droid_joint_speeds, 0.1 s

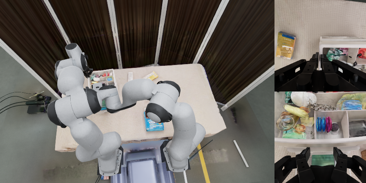R joints 39 25 18 -110 -62 143 52, 436 291 168, 57 6 -82, 10 -99 -1, 54. L joints 18 7 -3 -117 1 126 -37, 557 406 241, 2 1 -100, 12 -99 -1, 5. Camera -147 25 1226, 48 -1 -88, -5 -100 -2

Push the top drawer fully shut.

[0.08, -0.10, 0.08, -0.26, -0.09, -0.02, 0.29, 0.36, 0.00, 0.00, 0.00, 0.00, 0.00, 0.00, 0.00, 1.00]
